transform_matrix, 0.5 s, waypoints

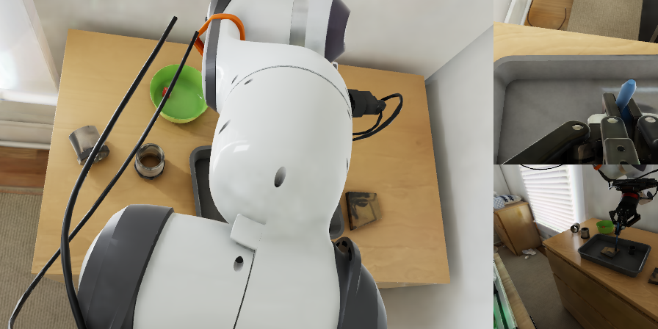R 518 -233 130, -71 -14 -69, -20 98 0, 7. Camera 287 4 850, 32 -20 -93, 4 -97 23
matrix: -0.676 -0.199 -0.710 0.518 -0.139 0.980 -0.142 -0.233 0.724 0.002 -0.690 0.130; gripper: 0.007

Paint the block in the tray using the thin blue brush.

matrix: -0.675 -0.199 -0.710 0.518 -0.138 0.980 -0.143 -0.233 0.725 0.002 -0.689 0.124; gripper: 0.000
